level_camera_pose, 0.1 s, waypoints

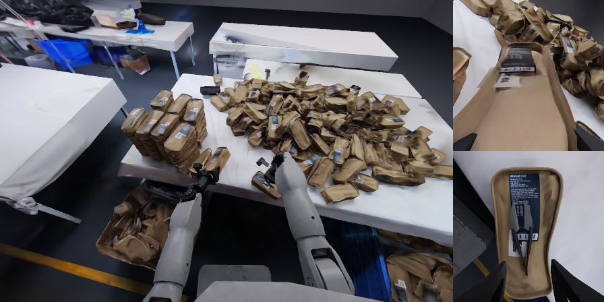R 245 816 412, -7 100 6, 66 -1 75, 43. L -66 765 448, 45 19 87, 80 -52 -30, 61. Base. Camera 926, 0 80 60, 100 0 0
R561704353493600506566499575043 L483691362545519587580448470061 B500500500

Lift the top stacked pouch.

R562701351486598516564497577054 L487691363551519584571437470020
